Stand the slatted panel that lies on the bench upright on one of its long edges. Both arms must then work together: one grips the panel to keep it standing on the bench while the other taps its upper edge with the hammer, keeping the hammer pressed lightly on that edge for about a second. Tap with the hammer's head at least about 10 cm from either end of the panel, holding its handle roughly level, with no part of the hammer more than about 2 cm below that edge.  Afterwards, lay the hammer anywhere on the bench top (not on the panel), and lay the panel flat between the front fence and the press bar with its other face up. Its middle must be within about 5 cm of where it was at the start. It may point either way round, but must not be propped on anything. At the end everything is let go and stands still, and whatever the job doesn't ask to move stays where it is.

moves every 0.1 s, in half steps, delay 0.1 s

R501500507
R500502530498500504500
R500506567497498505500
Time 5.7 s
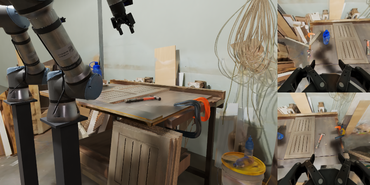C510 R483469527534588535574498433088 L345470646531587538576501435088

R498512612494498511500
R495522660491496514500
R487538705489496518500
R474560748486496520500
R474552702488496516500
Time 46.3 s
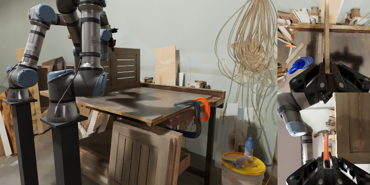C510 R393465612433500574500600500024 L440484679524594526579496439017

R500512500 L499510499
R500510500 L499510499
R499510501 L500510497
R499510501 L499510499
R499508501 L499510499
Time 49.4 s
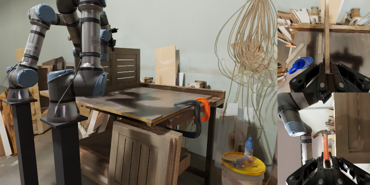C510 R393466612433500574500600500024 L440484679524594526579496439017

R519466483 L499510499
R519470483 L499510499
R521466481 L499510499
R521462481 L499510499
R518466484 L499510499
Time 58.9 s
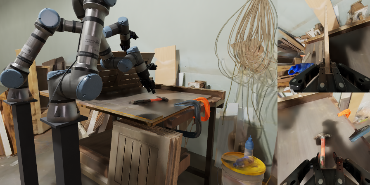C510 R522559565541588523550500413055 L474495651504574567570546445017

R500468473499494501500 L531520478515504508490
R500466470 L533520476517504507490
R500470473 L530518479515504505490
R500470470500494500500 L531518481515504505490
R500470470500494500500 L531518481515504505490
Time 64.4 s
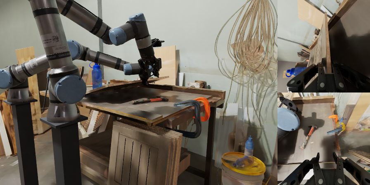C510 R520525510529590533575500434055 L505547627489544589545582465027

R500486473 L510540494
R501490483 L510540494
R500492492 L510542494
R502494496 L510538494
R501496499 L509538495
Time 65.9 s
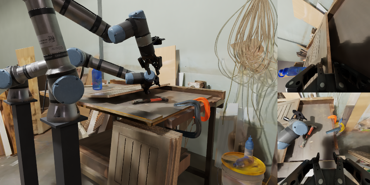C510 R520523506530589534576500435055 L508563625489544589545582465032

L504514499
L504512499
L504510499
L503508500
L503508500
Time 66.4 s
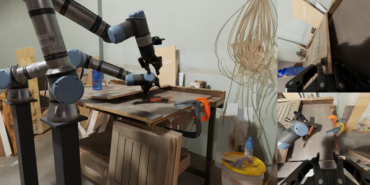C510 R520523506530589534576500435055 L508565625489544589545582465033

L503508500
L503506500
L501506499
L501506499
L504506499
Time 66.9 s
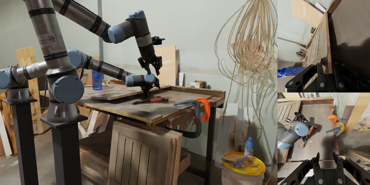C510 R520523506530589534576500435055 L508567625489544589545582465033

L503506500
L503506500
L503504500
L503504500
L503504500
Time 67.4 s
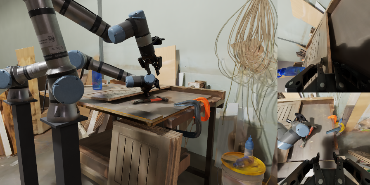C510 R520523506530589534576500435055 L508568625489544589545582465034

L504506499
L504504499
hold
hold
hold
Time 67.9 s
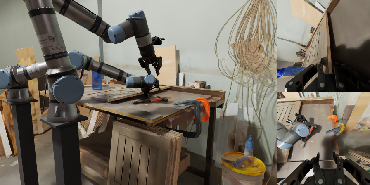C510 R520523506530589534576500435055 L508569625489544589545582465034

hold
hold
hold
L499498499500500500514
L499498499500500500511
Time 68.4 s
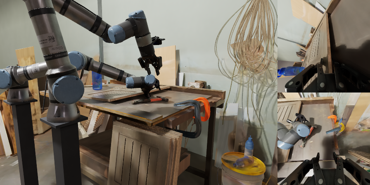C510 R520523506530589534576500435055 L509569625489543590545582466034

L497498500500500500511
L499500501500500500511
L499498501500500500510
L497506500
L499506501
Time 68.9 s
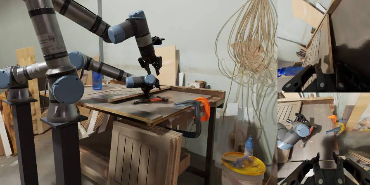C510 R520523506530589534576500435055 L509568624490543590546582466044

L499506501
L499506501
L499506501
L499506501
L499504501
L503504497
L506504495
L512504489
L516504485
L521504481
L522504480
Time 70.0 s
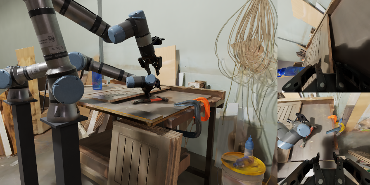C510 R520523506530589534576500435055 L510568624489543590546582466044

L521504479
L521504479
L521498479
L523492477
L519482483
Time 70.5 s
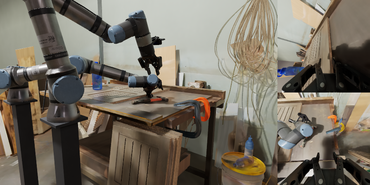C510 R520523506530589534576500435055 L513568621489543590545582466044

L518474484
L513468488
L512466489
L509464492
L507462493
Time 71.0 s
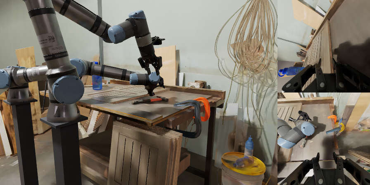C510 R520523506530589534576500435055 L515564619489543590545582466044

L506462495
L506462495
L506460495
L506458495
L504460496
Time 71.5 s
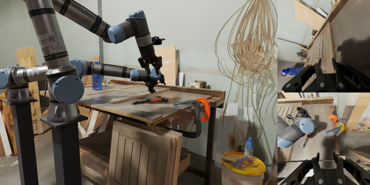C510 R520523506530589534576500435055 L516558618489543590545582466044

L503460495
L502472496
L502480496
L501488499
L501490499
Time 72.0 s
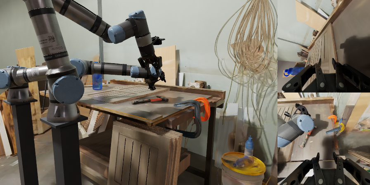C510 R520523506530589534576500435055 L517553618489543590545582466044

L501494499
hold
hold
hold
hold
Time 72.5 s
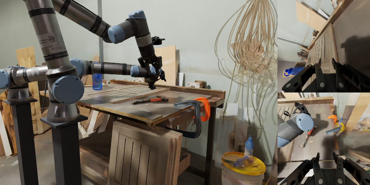C510 R520523506530589534576500435055 L517552618489543590545582466044

hold
hold
hold
hold
hold
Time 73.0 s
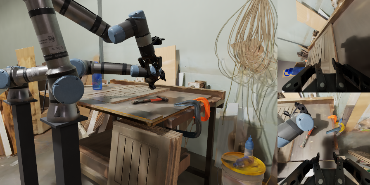C510 R520523506530589534576500435055 L517552617490543590546582466044

hold
hold
hold
hold
hold
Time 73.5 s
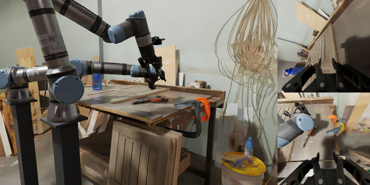C510 R520523506530589534576500435055 L517552617489543590546582466044

hold
hold
hold
hold
hold
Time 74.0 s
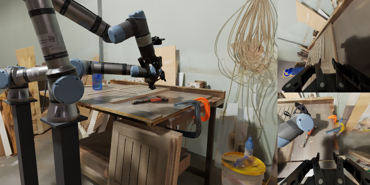C510 R520523506530589534576500435055 L517552617489543590546582466044

done
